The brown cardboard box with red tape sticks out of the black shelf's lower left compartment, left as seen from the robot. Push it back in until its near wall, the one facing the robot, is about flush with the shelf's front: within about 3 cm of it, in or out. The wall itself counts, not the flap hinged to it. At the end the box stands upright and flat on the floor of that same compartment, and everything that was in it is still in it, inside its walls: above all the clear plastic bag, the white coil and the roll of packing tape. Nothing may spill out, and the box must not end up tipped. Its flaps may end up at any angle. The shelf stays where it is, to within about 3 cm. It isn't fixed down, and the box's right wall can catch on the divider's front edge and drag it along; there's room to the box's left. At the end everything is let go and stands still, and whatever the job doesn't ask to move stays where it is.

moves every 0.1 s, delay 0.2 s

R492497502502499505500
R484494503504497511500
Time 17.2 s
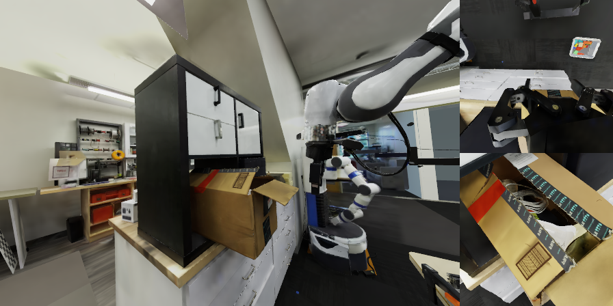C498 R572534366499599516436512424089e662428286

R478492504505496515500
R476491502505495517500
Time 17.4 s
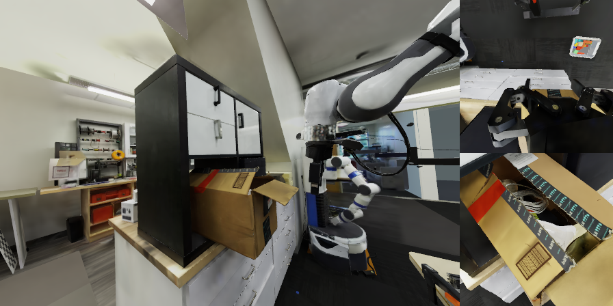C498 R571534367497598517436512424089e662428286

R477489500505495519500
R477487499505495520500
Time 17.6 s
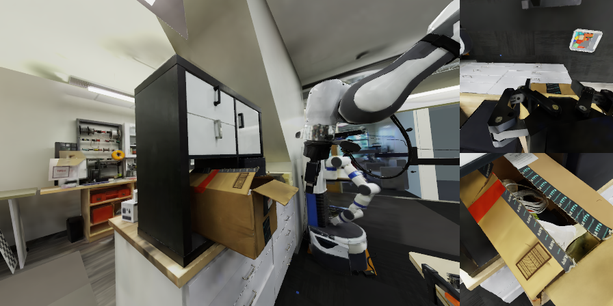C498 R566533369488597522437510423089e662428287

R478486499505495520500
R480485498505495519500
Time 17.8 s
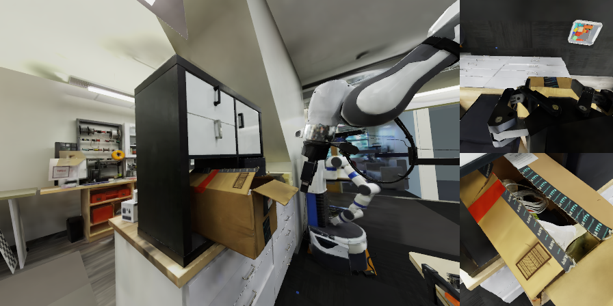C498 R563533369482595524438507422089e663428287

R487488497504496514500
R489492499502497509500
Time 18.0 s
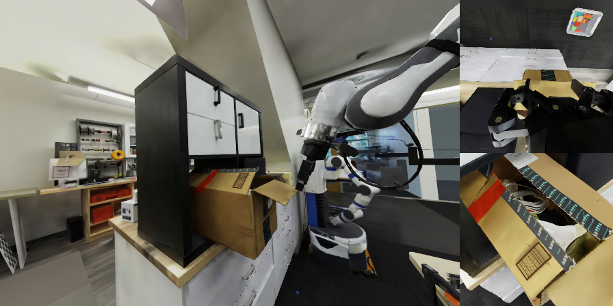C498 R558531370470592527440503420089e664428288

R491495501501498506500
R490496504500499504500
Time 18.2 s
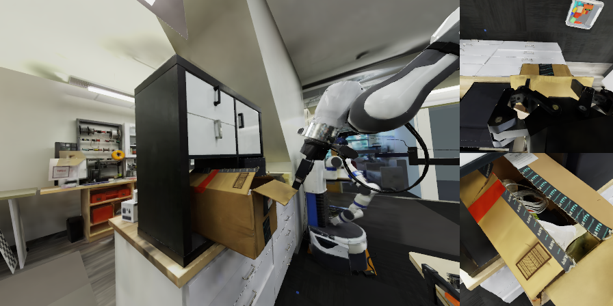C498 R556530370466590528440502420089e665428288

R490498505499499503500
R489501506
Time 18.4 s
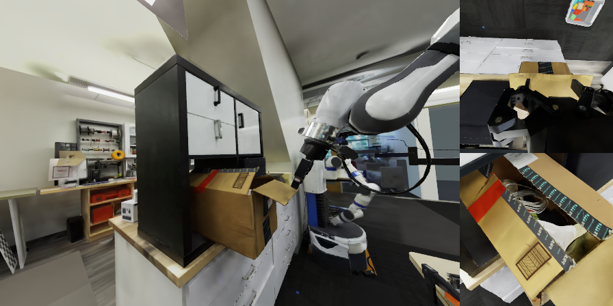C498 R555529371464589529441502420089e665428288

R487501507
R486501508
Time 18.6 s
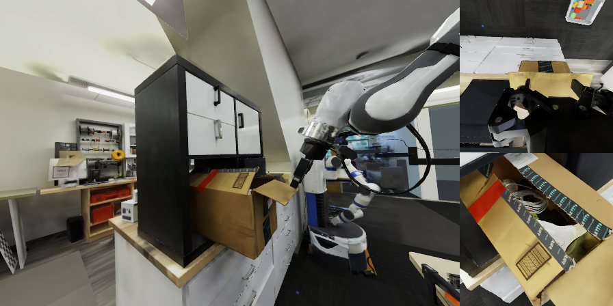C498 R555529371464589529441502420089e665428289

R485501509
R488500507
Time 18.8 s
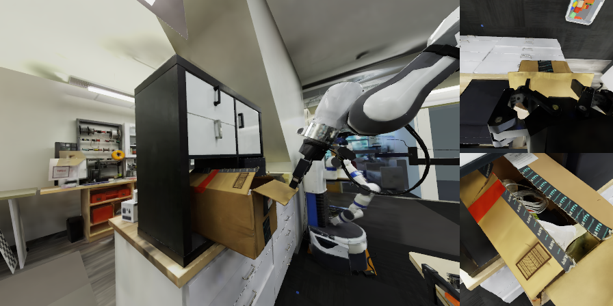C498 R554530372464589529441501420089e663428290

R490499506
R492499504
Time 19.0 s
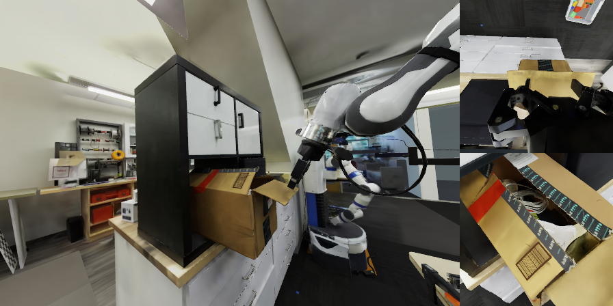C498 R553530372464589528441501420089e662427291

R493498503
R494497502
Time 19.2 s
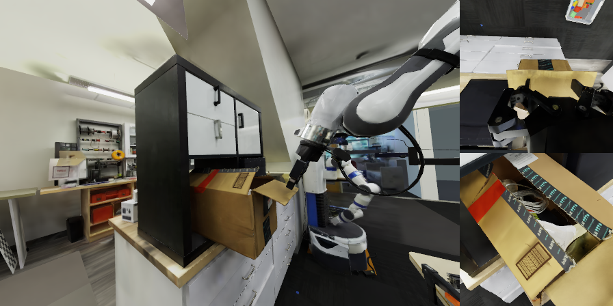C498 R552530373464589528441501420089e661427291

R494497502
R495498502
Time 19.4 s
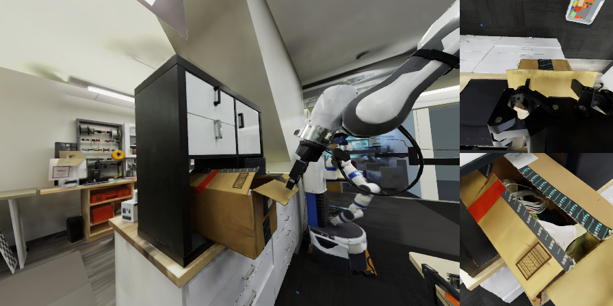C498 R552530373463589528441501419089e661427292

R496499502
R498500501
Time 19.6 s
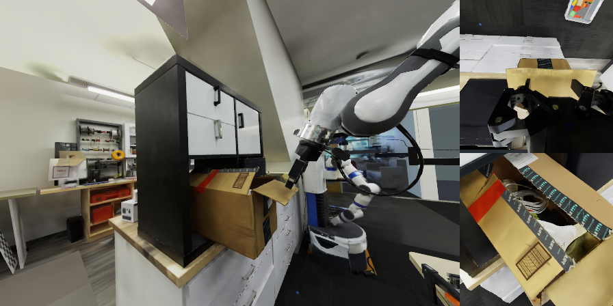C498 R551530373463589528441500419089e661427292

hold
hold
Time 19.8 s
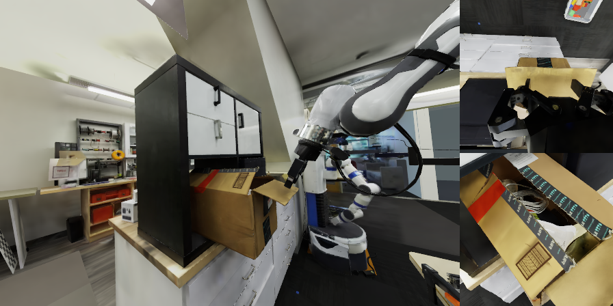C498 R551530373462588527441500419089e661427293

hold
hold
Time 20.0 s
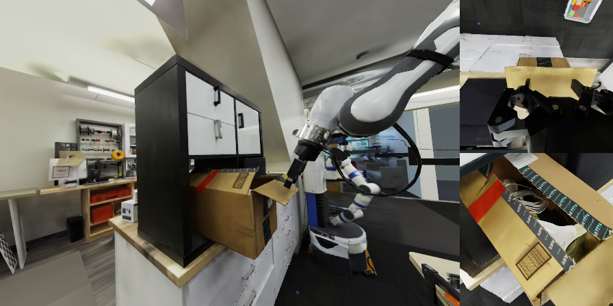C498 R551530374462588527441500419089e660427293

hold
R499514503502500503500
R497528507504500506500
R498534507504500505500
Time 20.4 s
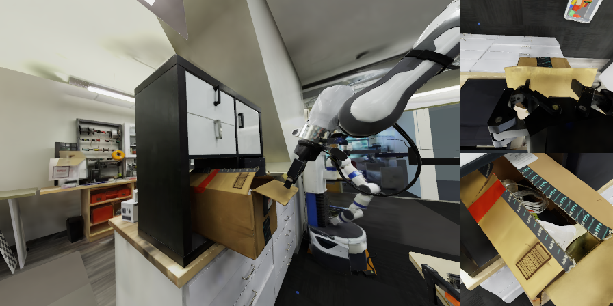C498 R550530374461588528441500419089e660427293

R496544507504500505500
R492546508504500505500
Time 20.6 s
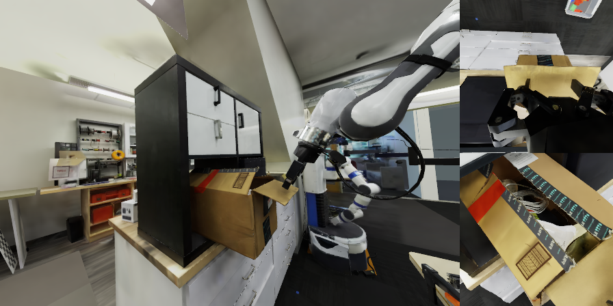C498 R549532375459586530441500419089e658426295

R490540507504500505500
R487543508504500505500
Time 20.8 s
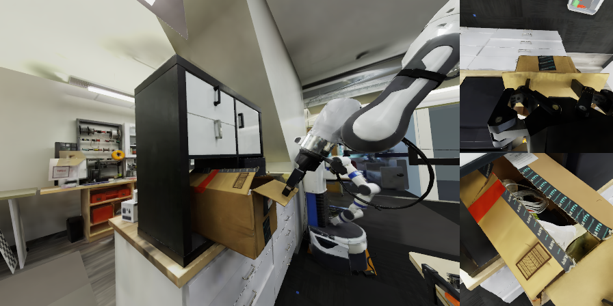C498 R548539377455583532441500419089e652426300

R484544509504500505500
R484541509503500504500
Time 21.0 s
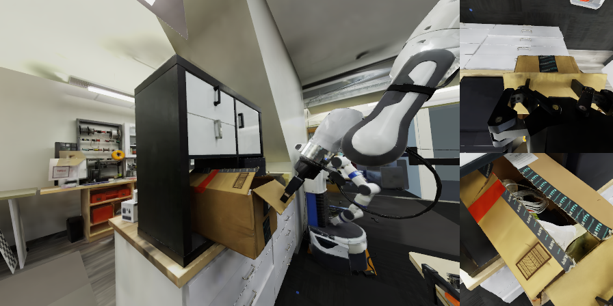C498 R547545378453581534441500419089e645426306

R481542510502500504500
R478543512502500504500
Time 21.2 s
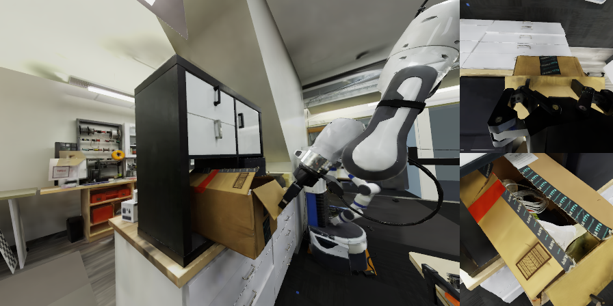C498 R545551380451579536441500419089e638428311

R479537510502500503500
R480533509
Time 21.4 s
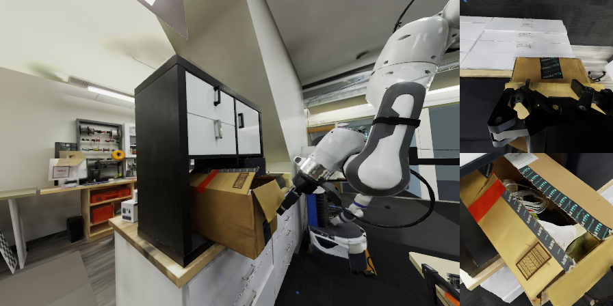C498 R544554381450578538441501419089e631429314

R480528507500499502500
R479516504499499503500
